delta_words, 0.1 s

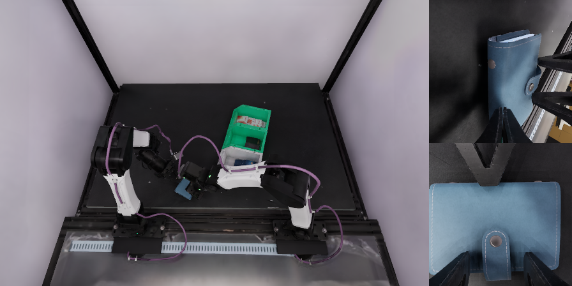R -101 931 349, -39 89 24, 51 0 86, 40. L -169 935 381, 69 61 -38, 54 -79 -29, 0. Camera 965, -1 86 51, 100 2 0

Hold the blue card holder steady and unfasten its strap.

R down 1 near 1 tipaway 0 close 1 L left 1 down 5 near 3 tipaway 1 cw 1 tipleft 1
